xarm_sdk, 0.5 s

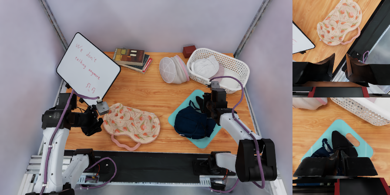R 315 -292 70, 73 2 -68, 2 -100 -1, 9. L 136 240 190, 32 -55 -77, -86 -51 1, 37. Camera -172 12 955, 51 2 -86, 2 -100 -1
right.set_servo_cartesian([315.3, -291.8, 69.7, -179.6, -46.9, 0.6])
right.set_gripper_position(92)
left.set_servo_cartesian([136.5, 239.5, 190.4, 179.5, -39.5, -58.8])
left.set_gripper_position(370)

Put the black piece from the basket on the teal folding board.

right.set_servo_cartesian([313.6, -295.5, 73.8, -180.1, -48.2, 1.2])
right.set_gripper_position(0)
left.set_servo_cartesian([136.3, 239.6, 190.2, 179.3, -39.4, -58.6])
left.set_gripper_position(379)
